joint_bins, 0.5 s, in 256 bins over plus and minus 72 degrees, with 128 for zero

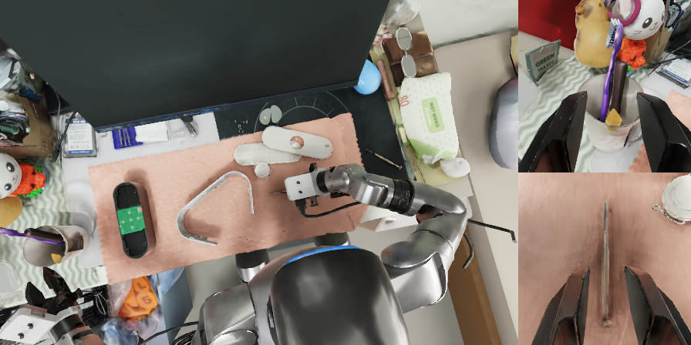R joints -29 -49 49 -33 14 44 38, 162 -33 12, 0 60 -80, 100 0 0, 26. L joints 38 37 76 -9 -56 34 -18, 102 491 174, 80 52 -30, 55 -83 2, 36. Camera 165 55 750, 8 -2 -100, -22 -98 0

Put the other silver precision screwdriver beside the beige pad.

128 128 127 128 129 128 128 0 128 128 128 128 128 128 128 114
